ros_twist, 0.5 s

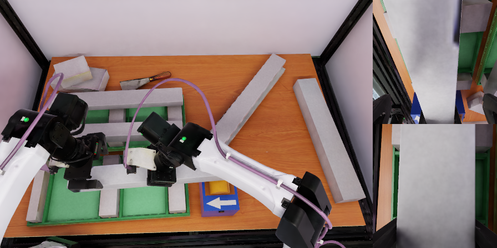R 217 84 155, -5 44 -90, 100 8 -1, 55. L 212 208 204, -1 -28 -96, 100 -1 -1, 86. Camera -6 1 870, 47 -2 -88, 0 -100 2

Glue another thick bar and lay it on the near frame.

right_twist: {linear: {x: 0.000, y: 0.003, z: -0.001}, angular: {x: 0.01, y: 0.00, z: -0.01}}
right_gripper: {position: 0.049}
left_twist: {linear: {x: 0.000, y: 0.001, z: -0.061}, angular: {x: 0.01, y: 0.00, z: 0.01}}
left_gripper: {position: 0.086}
